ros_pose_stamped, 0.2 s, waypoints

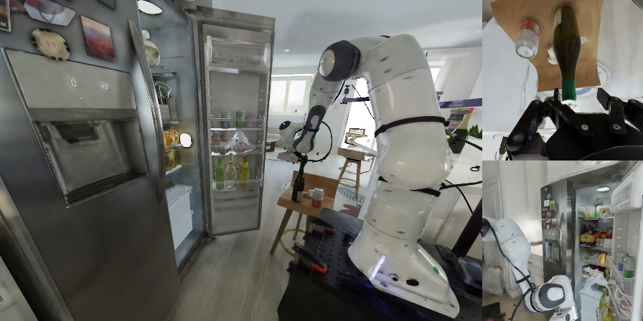R 391 -492 871, -16 -61 -78, 98 -21 -3, 71. Camera 133 544 1203, 55 -77 -31, -81 -59 3
pose: {position: {x: 0.3911, y: -0.4923, z: 0.8712}, orientation: {x: 0.732, y: 0.595, z: -0.268, w: 0.198}}
gripper: {position: 0.0709}

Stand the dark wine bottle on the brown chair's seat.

pose: {position: {x: 0.3934, y: -0.4561, z: 0.9075}, orientation: {x: 0.728, y: 0.599, z: -0.263, w: 0.204}}
gripper: {position: 0.0698}
